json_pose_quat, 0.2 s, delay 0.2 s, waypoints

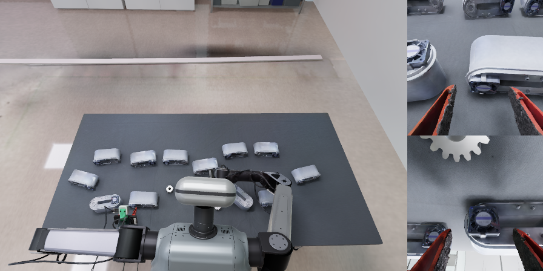R 470 -68 68, 49 9 -86, -21 98 -2, 57. L 221 385 64, 86 5 -50, 6 -100 0, 57. Camera -129 7 1303, 57 1 -82, 5 -100 2
{"right": {"position": [0.470, -0.068, 0.068], "rotation": [0.259, -0.102, 0.960, 0.020], "gripper": 0.057}, "left": {"position": [0.221, 0.385, 0.064], "rotation": [0.016, -0.865, -0.025, -0.500], "gripper": 0.057}}

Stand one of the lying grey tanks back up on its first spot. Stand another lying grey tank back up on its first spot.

{"right": {"position": [0.474, -0.066, 0.059], "rotation": [0.259, -0.102, 0.960, 0.024], "gripper": 0.058}, "left": {"position": [0.227, 0.384, 0.056], "rotation": [0.011, -0.866, -0.030, -0.498], "gripper": 0.058}}
